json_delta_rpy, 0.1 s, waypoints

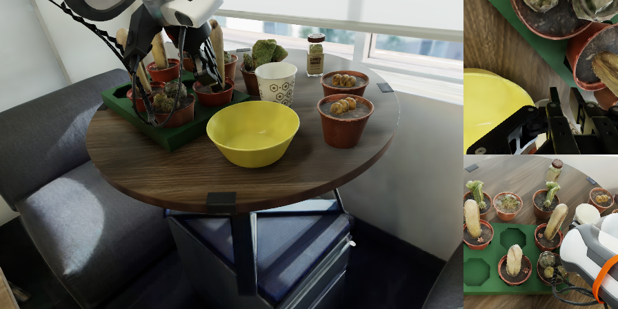R 620 -93 111, 37 5 -93, 65 70 30, 18. Camera 229 -578 379, 52 62 -59, 71 -70 -11

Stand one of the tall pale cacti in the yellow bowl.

{"arm": {"position": {"x": -2.1, "y": 19.1, "z": 6.7}, "rotation": {"roll": -0.6, "pitch": -0.5, "yaw": -1.4}, "grip": 0.22}}
